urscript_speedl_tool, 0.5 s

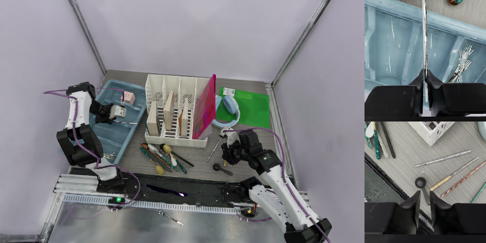R 214 838 321, -46 76 46, 75 6 66, 19. L -339 812 482, 42 90 8, -1 9 -100, 5. Camera 978, 1 86 51, 100 -2 0

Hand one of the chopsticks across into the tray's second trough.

speedl(in_tool([-0.043, 0.084, -0.004, -0.26, -0.07, 0.20]), a=5) # right
rq_move(199) # right
speedl(in_tool([-0.106, -0.020, 0.029, -0.16, 0.01, -0.25]), a=5) # left
rq_move(255) # left
